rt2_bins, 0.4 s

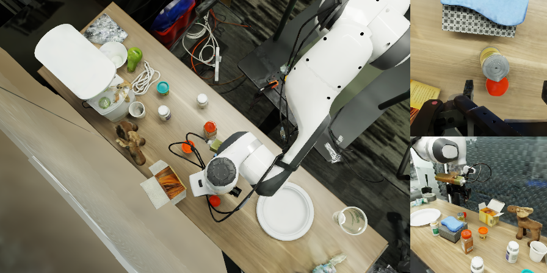R 620 108 150, 0 8 -100, -35 93 7, 72. Camera 677 96 1165, -12 -15 -98, -78 62 0

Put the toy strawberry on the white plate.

0 143 144 108 123 129 139 31
